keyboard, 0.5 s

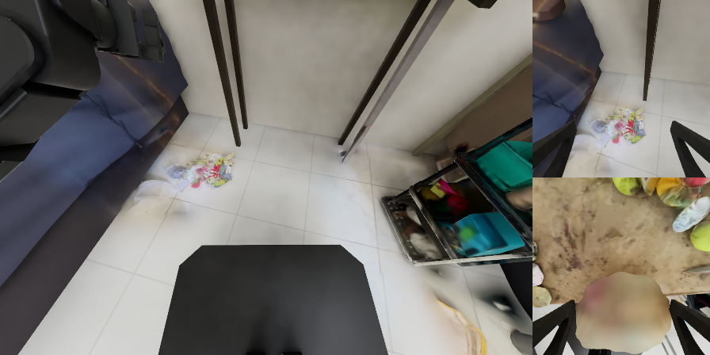R 387 -4 463, 4 99 15, 96 0 -27, 97. L -260 137 390, -11 53 84, 99 14 4, 99. Base. Camera 55, 1 86 51, 100 -1 0

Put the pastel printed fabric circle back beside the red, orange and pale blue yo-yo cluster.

R> d12 f24 w15 x1
